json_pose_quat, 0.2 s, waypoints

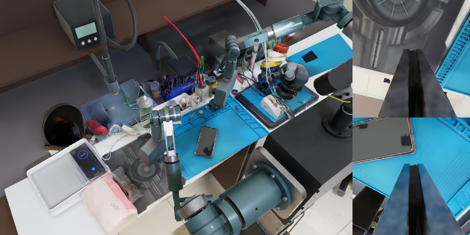R 455 -72 181, -2 6 -100, 50 -86 -6, 0. L 399 288 129, 1 -2 -100, 32 -95 2, 0. Camera -135 565 1146, 52 -35 -78, -55 -83 0
{"right": {"position": [0.455, -0.072, 0.181], "rotation": [0.031, -0.966, -0.258, 0.003], "gripper": 0.000}, "left": {"position": [0.399, 0.288, 0.129], "rotation": [0.010, 0.987, 0.161, 0.006], "gripper": 0.000}}

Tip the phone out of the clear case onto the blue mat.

{"right": {"position": [0.469, -0.059, 0.161], "rotation": [0.034, -0.957, -0.288, 0.006]}, "left": {"position": [0.387, 0.225, 0.124], "rotation": [0.023, 0.974, 0.226, 0.007]}}
